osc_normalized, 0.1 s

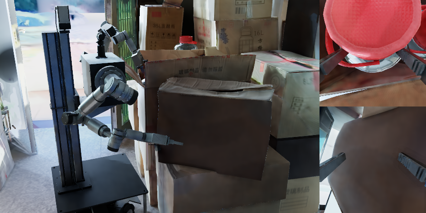R 251 -406 696, 93 0 -37, -14 93 -35, 92. L 347 247 873, 41 -17 -90, -41 -91 -1, 82. Camera -349 -1654 1395, 36 87 -34, 92 -38 0

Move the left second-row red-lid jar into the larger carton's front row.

[0.000, 0.000, 0.000, 0.000, 0.000, 0.000, -1.00, -0.007, 0.003, -0.067, 0.000, 0.000, 0.000, 0.09]
